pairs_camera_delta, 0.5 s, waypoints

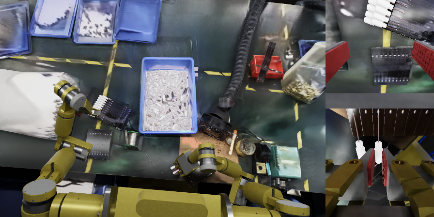R 71 328 1195, -30 49 82, 46 82 -33, 10. L -383 38 1187, -2 33 94, 99 10 -2, 83. Camera 1268, 2 -34 -94

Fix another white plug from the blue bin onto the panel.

R: position x=+0 y=+1 z=+3 rotation rx=-0.2 ry=+0.0 rz=+0.2 grip=+15
